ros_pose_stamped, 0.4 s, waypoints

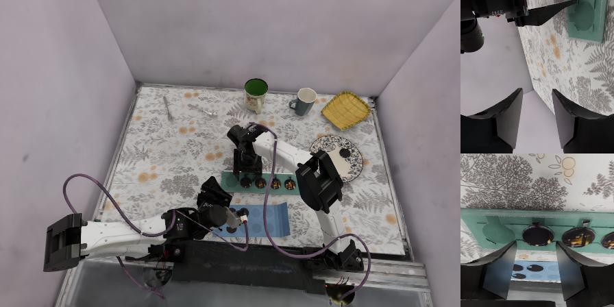R 281 -5 31, 3 4 -100, 0 -100 -4, 52. L 201 113 145, 83 -33 -46, -42 17 -89, 41. Camera -100 44 937, 47 2 -88, 4 -100 0
right_pose: {position: {x: 0.2810, y: -0.0045, z: 0.0313}, orientation: {x: -1.000, y: 0.000, z: -0.015, w: 0.019}}
right_gripper: {position: 0.0524}
left_pose: {position: {x: 0.2007, y: 0.1129, z: 0.1450}, orientation: {x: -0.478, y: 0.707, z: -0.431, w: 0.293}}
left_gripper: {position: 0.0411}

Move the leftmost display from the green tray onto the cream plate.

right_pose: {position: {x: 0.2793, y: -0.0074, z: 0.0219}, orientation: {x: -1.000, y: 0.000, z: -0.007, w: -0.005}}
right_gripper: {position: 0.0528}
left_pose: {position: {x: 0.2002, y: 0.1132, z: 0.1438}, orientation: {x: -0.478, y: 0.709, z: -0.428, w: 0.291}}
